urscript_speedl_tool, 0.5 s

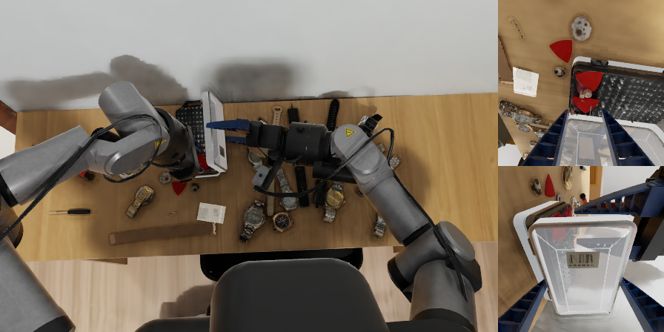R -63 968 310, -95 25 19, -26 -97 -2, 93. L -109 976 252, 23 97 1, -25 5 97, 42. Camera 1050, 0 97 24, 100 0 0

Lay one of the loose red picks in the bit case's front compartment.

speedl(in_tool([0.000, 0.000, 0.000, 0.00, 0.00, 0.00]), a=5) # right
rq_move(46) # right
speedl(in_tool([-0.006, -0.002, -0.018, 0.00, 0.00, 0.00]), a=5) # left
rq_move(155) # left
